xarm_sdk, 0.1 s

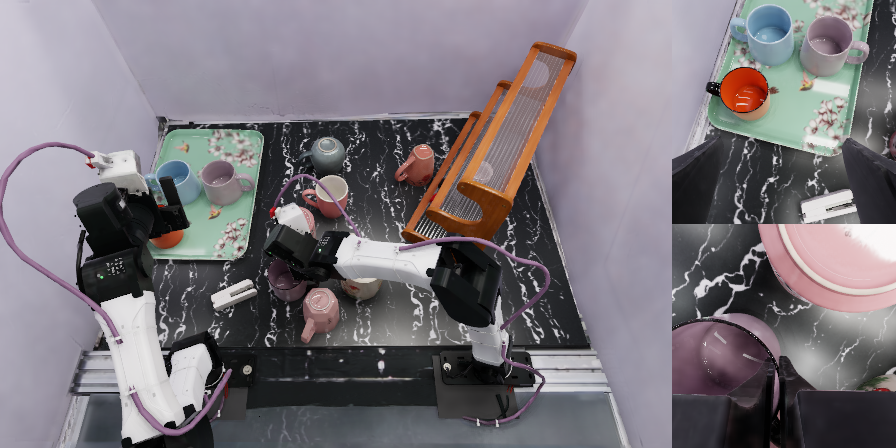R 228 109 76, 55 30 -78, 49 -87 1, 5. L 240 373 298, 88 20 -44, 22 -98 0, 88. Camera -179 20 953, 50 1 -86, 0 -100 -1
right.set_servo_cartesian([228.1, 109.3, 75.8, 179.3, -38.7, 30.0])
right.set_gripper_position(49)
left.set_servo_cartesian([240.2, 373.2, 297.8, 179.6, -64.0, 13.1])
left.set_gripper_position(844)

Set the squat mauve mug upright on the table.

right.set_servo_cartesian([228.3, 109.7, 78.0, 179.1, -39.1, 30.1])
right.set_gripper_position(322)
left.set_servo_cartesian([240.3, 373.3, 297.9, 179.6, -64.1, 13.1])
left.set_gripper_position(850)
